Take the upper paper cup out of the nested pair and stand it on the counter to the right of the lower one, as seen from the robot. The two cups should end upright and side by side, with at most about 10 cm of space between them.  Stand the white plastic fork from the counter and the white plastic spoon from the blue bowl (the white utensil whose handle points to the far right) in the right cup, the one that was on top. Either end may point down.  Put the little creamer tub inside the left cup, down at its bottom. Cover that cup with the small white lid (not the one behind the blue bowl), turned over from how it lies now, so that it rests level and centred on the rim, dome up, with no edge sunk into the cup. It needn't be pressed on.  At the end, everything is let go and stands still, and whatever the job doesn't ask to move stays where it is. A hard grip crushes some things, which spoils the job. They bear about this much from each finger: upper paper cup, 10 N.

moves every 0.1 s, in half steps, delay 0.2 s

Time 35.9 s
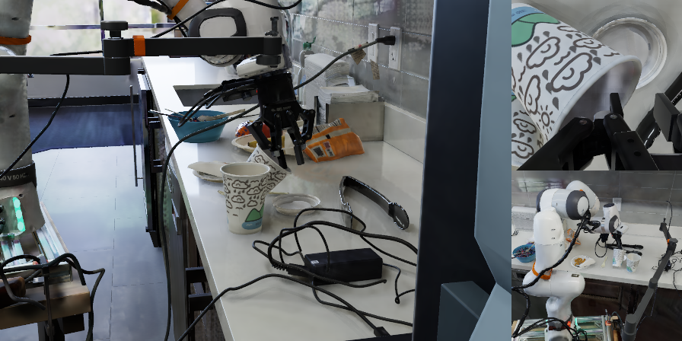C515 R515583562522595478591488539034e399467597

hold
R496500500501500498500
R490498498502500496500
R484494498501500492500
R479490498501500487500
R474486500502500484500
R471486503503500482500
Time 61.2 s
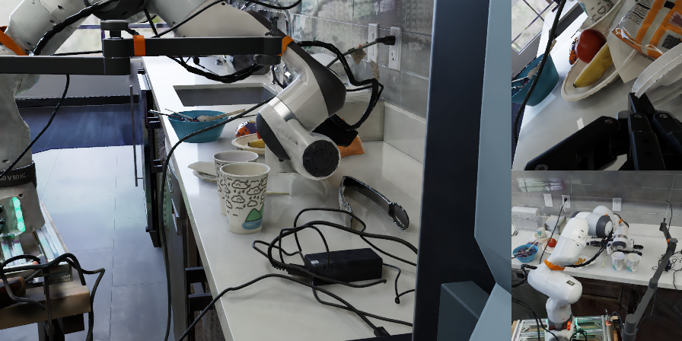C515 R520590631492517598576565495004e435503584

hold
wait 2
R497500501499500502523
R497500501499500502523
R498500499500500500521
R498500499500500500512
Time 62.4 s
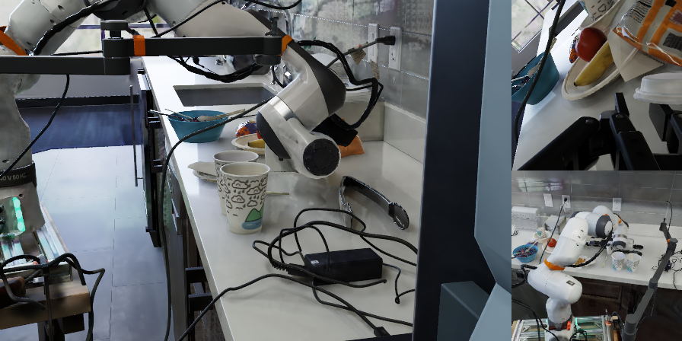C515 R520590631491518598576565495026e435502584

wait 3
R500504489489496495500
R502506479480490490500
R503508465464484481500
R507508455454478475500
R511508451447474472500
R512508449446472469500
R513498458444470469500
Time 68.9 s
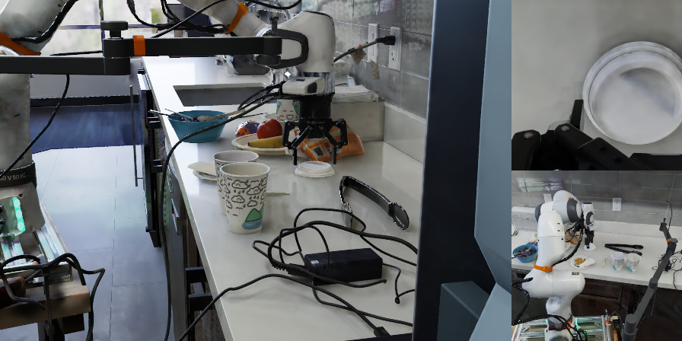C515 R531603629499600496600501509089e422489619

R503506508507500499500
R505502509507500499500
R505500509508500497500
R505500509508500497500
R502502505507500499500
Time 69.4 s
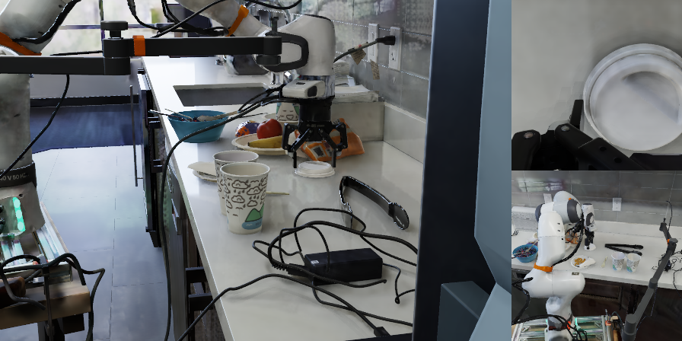C515 R531605629499600497600501509089e423490619

hold
hold
hold
hold
R496500500
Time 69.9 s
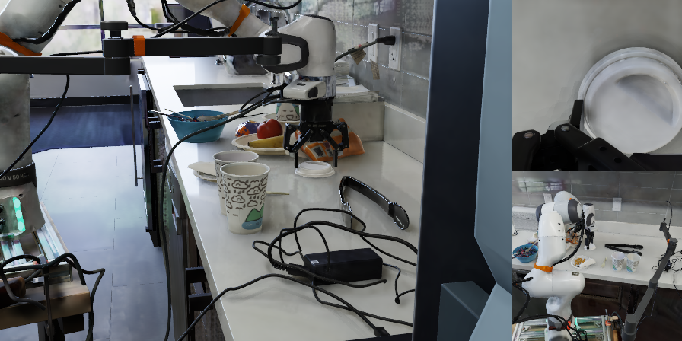C515 R532605630500600500600500508089e423490618

R496500500
hold
hold
hold
hold
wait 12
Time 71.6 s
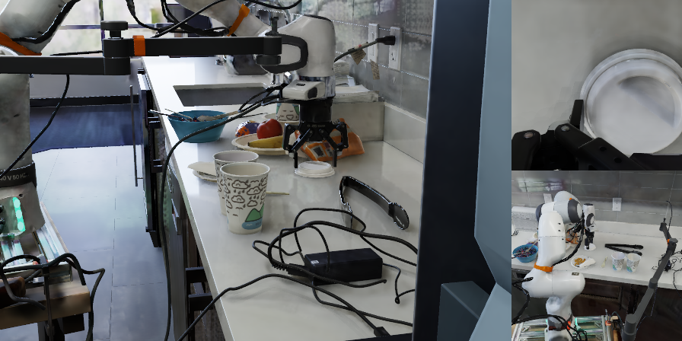C515 R532605630500600500600500508089e423489618

hold
R501500498500500500460
R501500498500500500460
R501500498500500500460
R501502498500500500460
R501502498500500500460
R501502498500500500460
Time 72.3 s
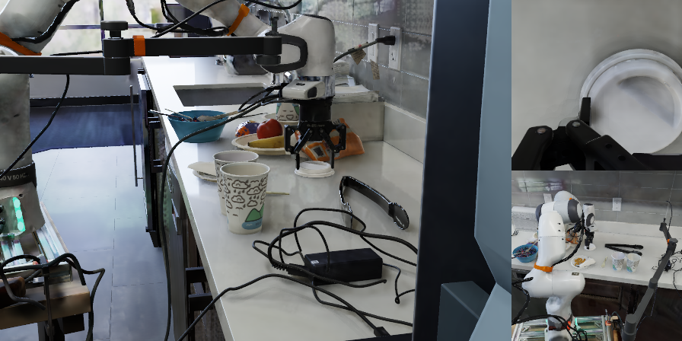C515 R532605630500600500600500508078e423489618

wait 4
R501476498500486500490
R501452498500474500490
R501410498500456500490
R499376497497442501490
R493352495497432503490
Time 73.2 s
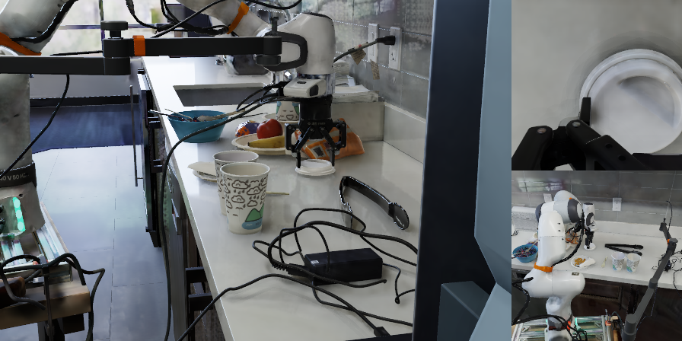C515 R532602630501600501599499516077e422488617

R493340495497426503490
R485350479496424505490
R477362461494424504490
R454402417494428504490
R434434381494434504490
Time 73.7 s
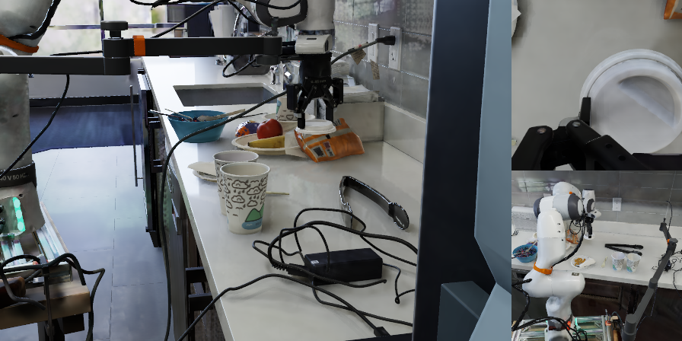C515 R532577630502600502582498557077e415480612

R411468352494442504490
R395486339496446505490
R389492338497450503490
R391492342496450498490
R394492345495452496490
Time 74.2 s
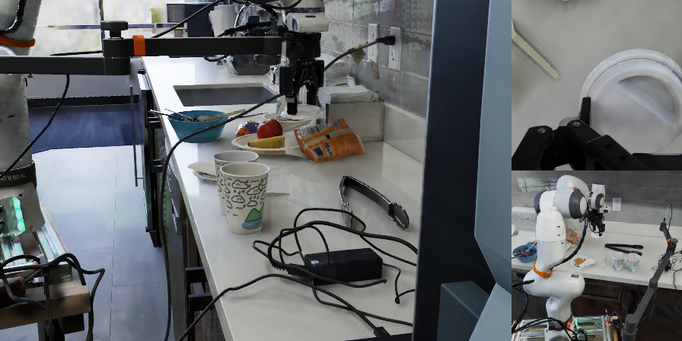C515 R521567606499600502554499584077e405471603

R396492346495452496490
R404490358495456496490
R413490368494458498490
R428490389494464498490
R443490406494470498490
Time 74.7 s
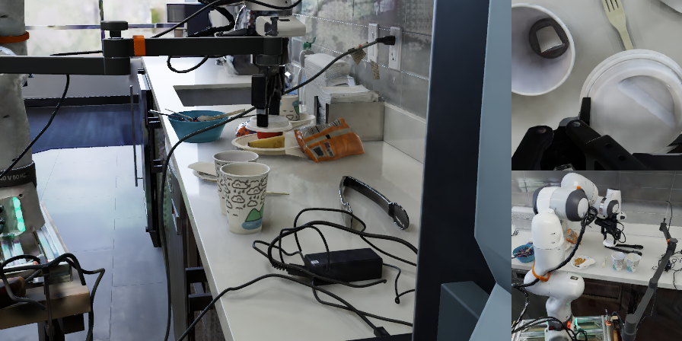C515 R502567577499600502528498596077e391464594

R459490425494476498490
R469490438493480497490
R482490458493486497490
R493490474493492497490
R500490483492496499490
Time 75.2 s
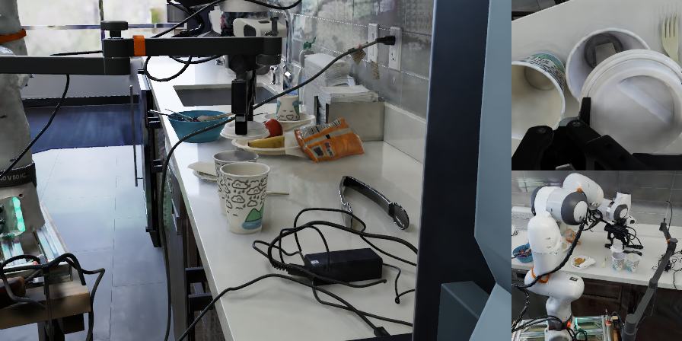C515 R492567562499600503512497599077e383462590

R504488484492498499490
R504488484492498499490
R504488484492498499490
R505490489
R505492493
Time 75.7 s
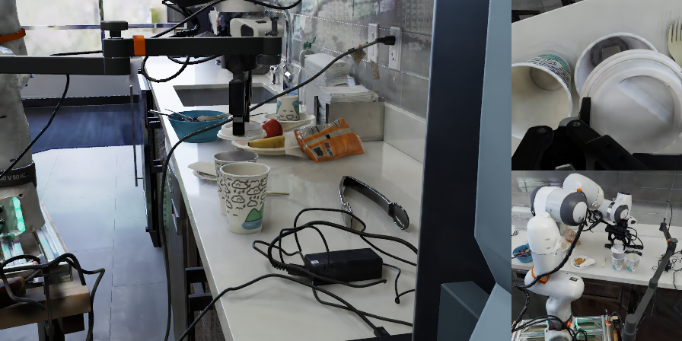C515 R491567561500600502509498600077e382462590

R503494497
R503498499
R503498499
hold
hold
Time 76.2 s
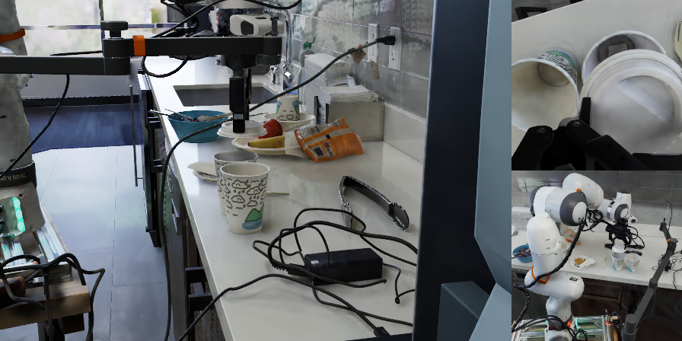C515 R491566559500600500508500600077e381462590

hold
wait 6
R494518500
R487530499
R481538499
R484534498
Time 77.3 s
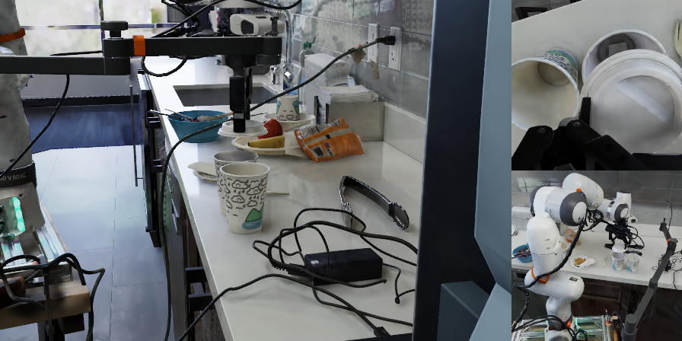C515 R491566559500600499509501600077e381462590

R486532498
R489528500
R489528500
R489528500
R491522501
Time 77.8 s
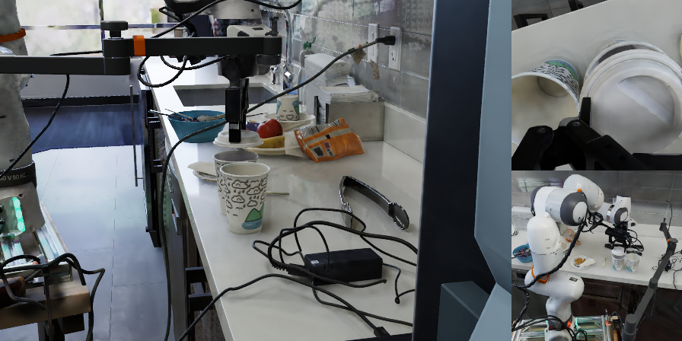C515 R489571559499600499510501600077e382462590

R494522500
R496524500
R496524500
R496520500
R497514501
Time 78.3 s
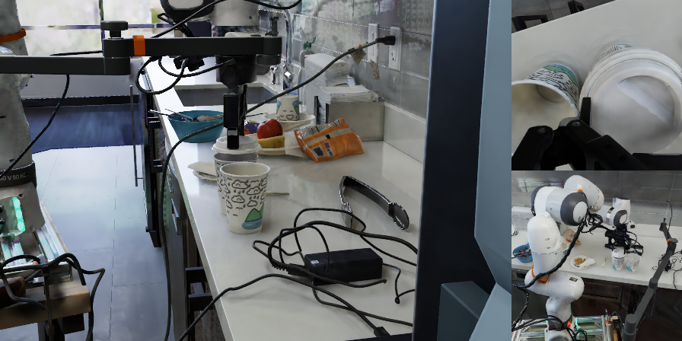C515 R488574559499600499510501600077e382462590

R497510501
R497508501
R497508501
R497504501
hold
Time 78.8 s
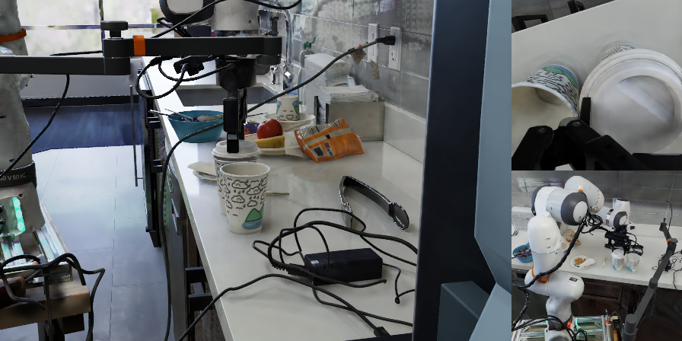C515 R488575559499600499510501600077e383462590

hold
hold
hold
hold
R499498502503500499514
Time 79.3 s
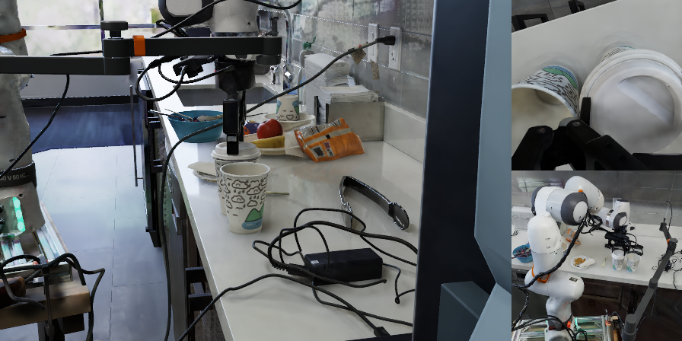C515 R488576559500600499509501600077e383462590

R499498502503500499508
R498498504503500499508
R498498504
R498500504
hold
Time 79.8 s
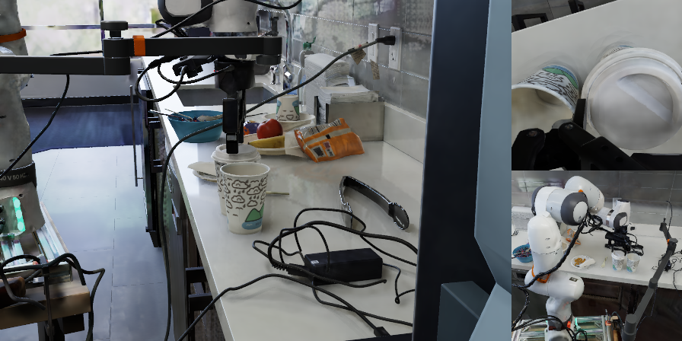C515 R488576559500600499509501600085e383462590

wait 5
R502474501
R502448501
R513430520499498513500
R525422540498494527500
R549440570495488545500
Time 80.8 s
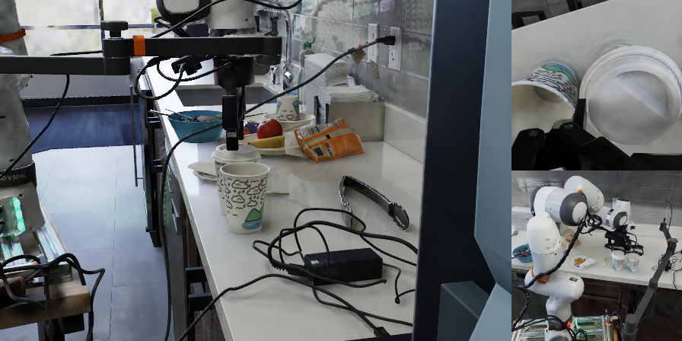C515 R488573559501600500509500600085e382462590

R571466591491484559500
R589498599488484566500
R600524599487484570500
R594558581488488566500
R586582565489490558500
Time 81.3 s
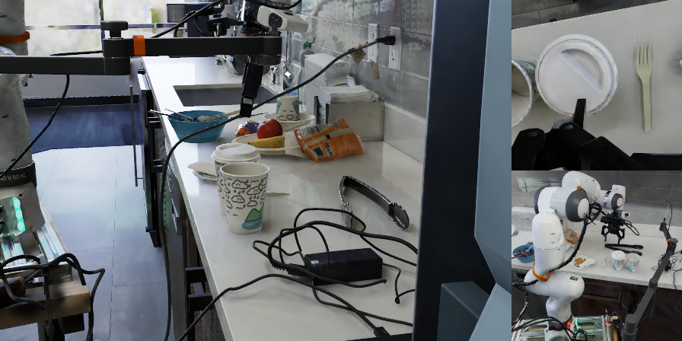C515 R493562575476597499497500600085e395467594

R569590539490494546500
R553588524492496536500
R538570513494498526500
R529552509496500520500
R520528504498500514500
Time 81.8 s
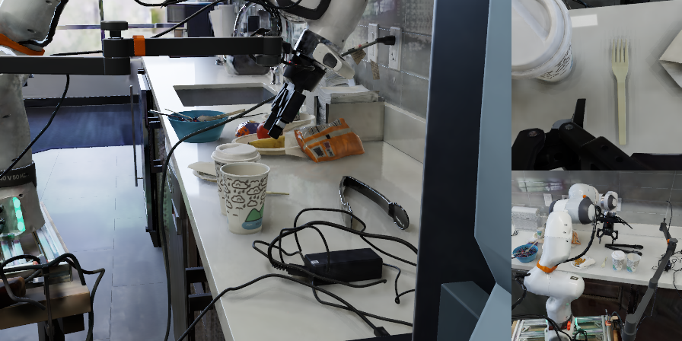C515 R504576586449586492489503599085e424486601

R514512502498502510500
R509502499500502506500
R505500498500504506500
R503500499500504506500
R501502498500504506500
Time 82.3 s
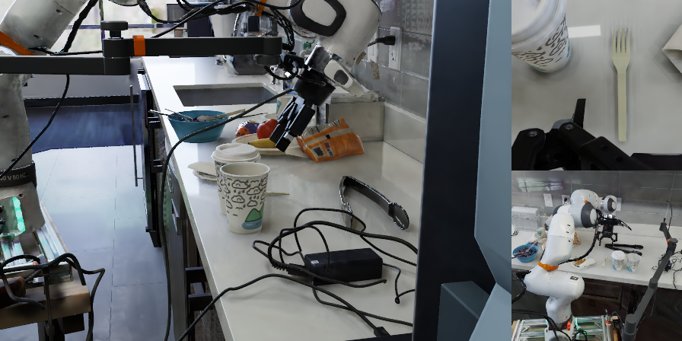C515 R507581587445583490487504599085e430494602

R504506500
R504504500
R504502502
R503498503
R501496503
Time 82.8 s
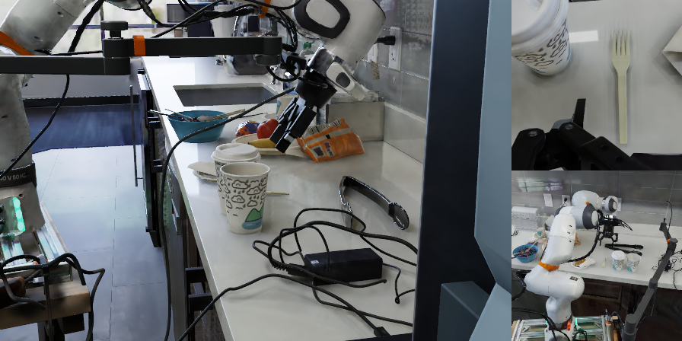C515 R507581587443581491488503599085e432496601

R499496502
hold
hold
hold
hold
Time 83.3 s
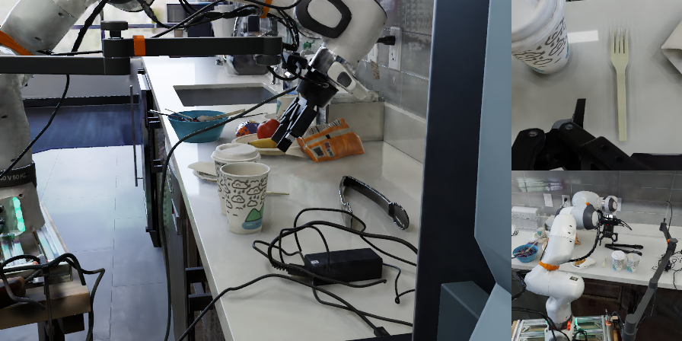C515 R507581587443581491489504599085e432497601

hold
hold
hold
hold
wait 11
R503502499
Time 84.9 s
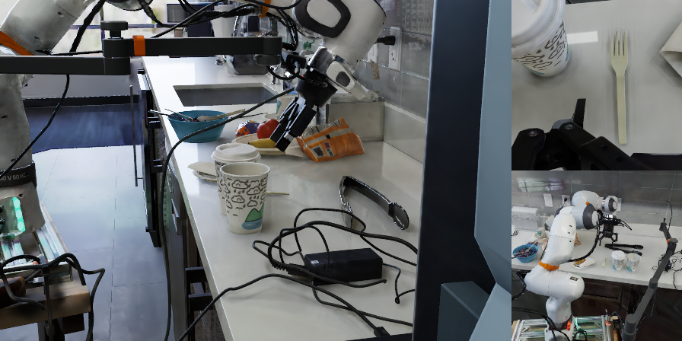C515 R507581587443581491489503599085e432496601

R503502497
R503502497
R500528496501498498460
R498556495501498498460
R491576494500498500460
R489580495500498500460
R493568497499498502467
R496558498500498500476
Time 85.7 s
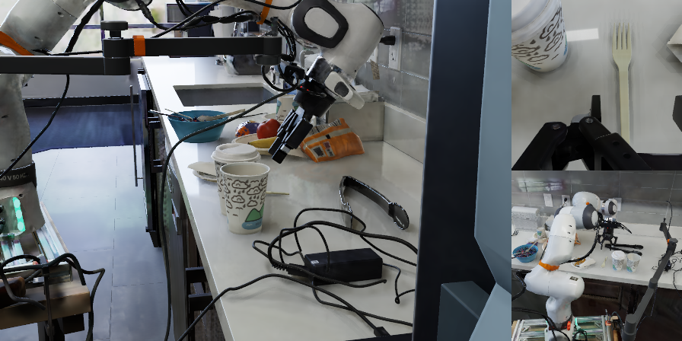C515 R506588587443582491489504599058e432496601

R500550500500500500486
R502544501500500500495
R503538499
R504532500
R506530500
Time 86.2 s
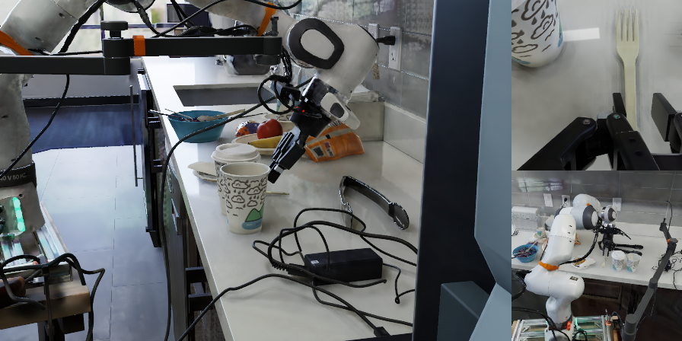C515 R504597586443582490488504599030e433497602

R506530502
R507530503
R507530503
R507526503
R507520503
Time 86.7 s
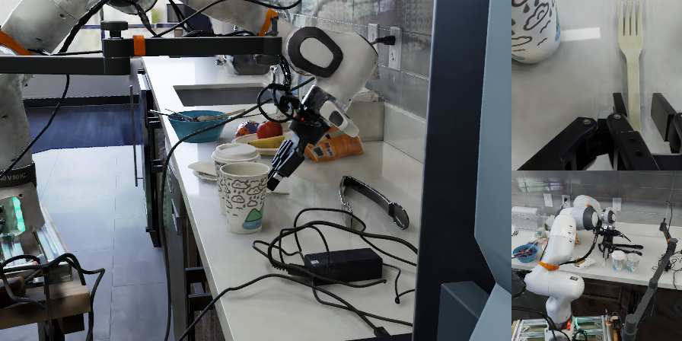C515 R504601586443582490488504599029e433498602

R508514501
R508512501
R508510501
R508510501
R508508501
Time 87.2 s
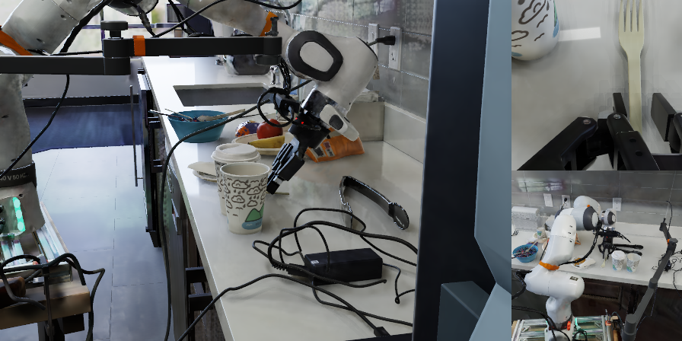C515 R504603586443582490488504599029e434499602

R506504500
R507500499
R504498500
hold
hold
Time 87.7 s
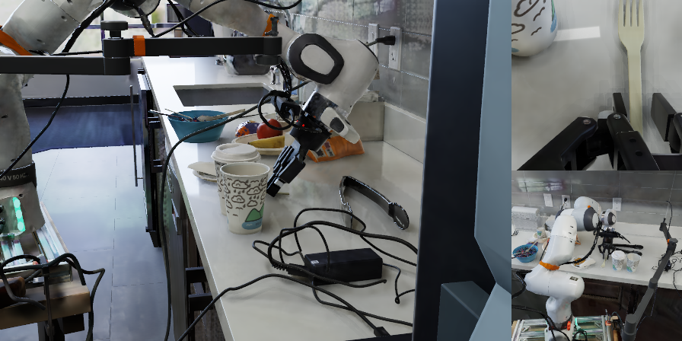C515 R505604586443582490488504599029e434500602

hold
hold
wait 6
R497498501500500500471
R499498502500500500471
R499498502500500500473
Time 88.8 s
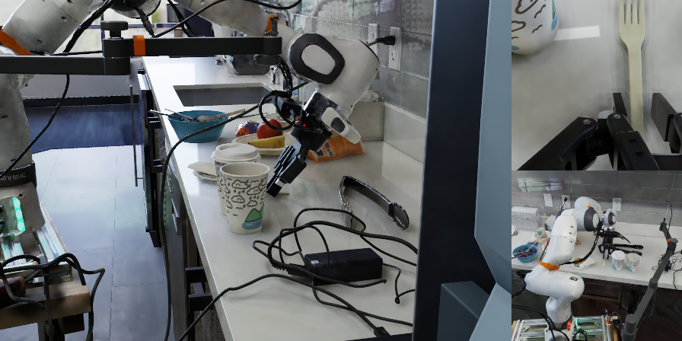C515 R505604586443582490489504599028e435500601

R499498502500500500483
R499498502500500500491
R499500502500500500491
R499500502500500500491
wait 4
R506468500
R512438503
R527420492493516484491
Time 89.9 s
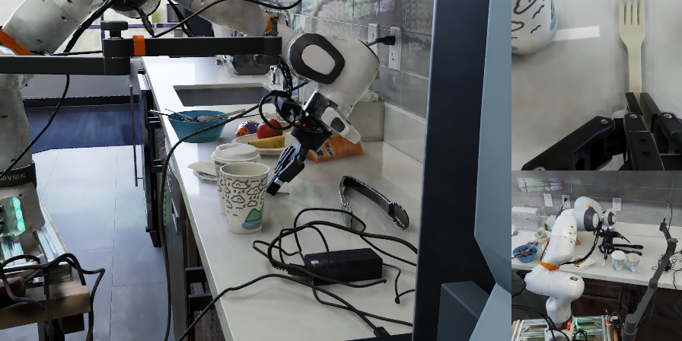C515 R505604587443582490488504599009e434500601

R539414479485532468491
R540426466480544458491
R537440461479550451491
R527454459477554450491
R520462461475554449491
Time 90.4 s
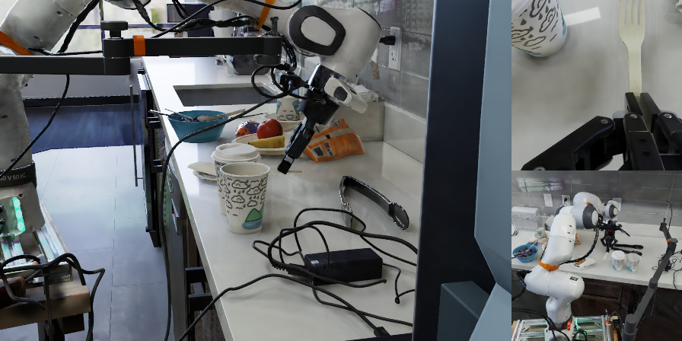C515 R512591584453588491505512599009e431494601

R515458457475554449491
R513452451475554449491
R507438436475552449491
R502428421473550448491
R495410401473550448491
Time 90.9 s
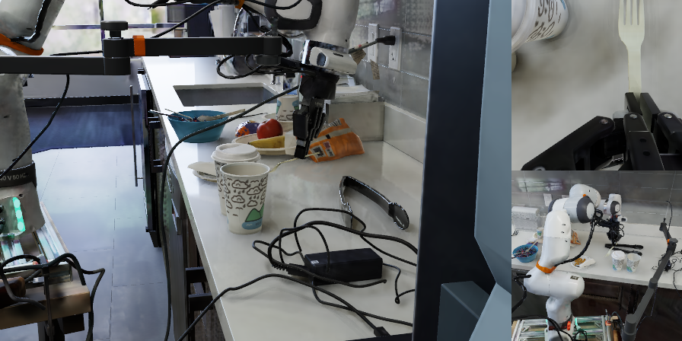C515 R521581576480597489545519587009e420482600

R487394389473550450491
R480382378475548451491
R478376373475546451491
R459388373478542454491
R439402374480536459491
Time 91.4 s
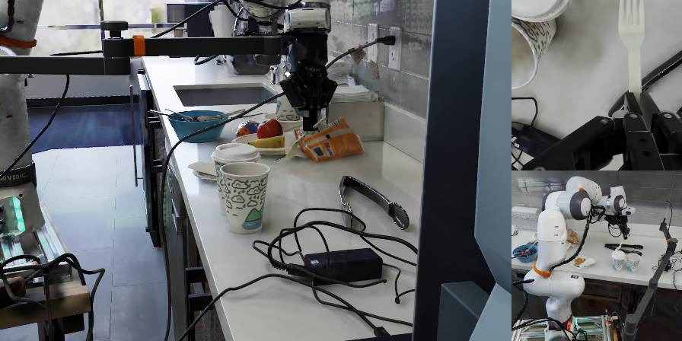C515 R523562555504596474578513562009e406471597

R410438392486524471491
R392466411490512481491
R390492436496502488491
R396504454499496491491
R415508470500492494491
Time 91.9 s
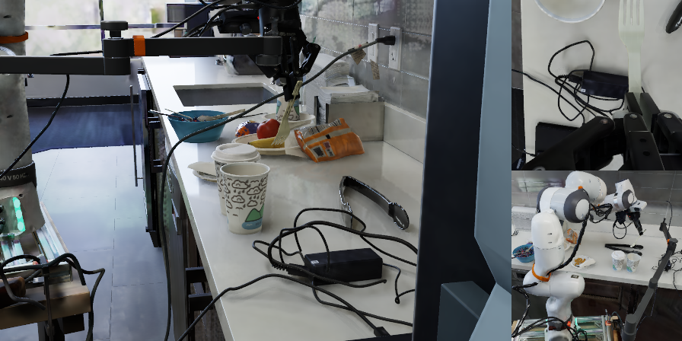C515 R512545530515590460591503541009e390464591

R431508479500492496491
R458506492500490496491
R478504500497490497491
R490504503497490497491
R497504503497490497491
